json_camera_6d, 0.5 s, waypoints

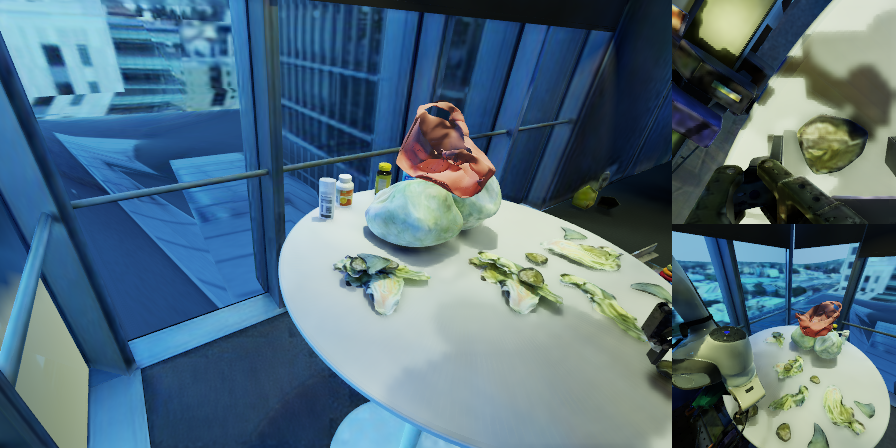R 548 226 514, -5 87 49, -93 -21 30, 76. Camera 444, 5 -87 -48
{"arm": {"position": [0.548, 0.226, 0.514], "rotation": [-0.362, 0.440, -0.822, -0.931, -0.214, 0.296], "gripper": 0.076}}

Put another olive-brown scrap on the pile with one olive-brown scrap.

{"arm": {"position": [0.545, 0.237, 0.520], "rotation": [-0.363, 0.440, -0.822, -0.931, -0.217, 0.295], "gripper": 0.075}}
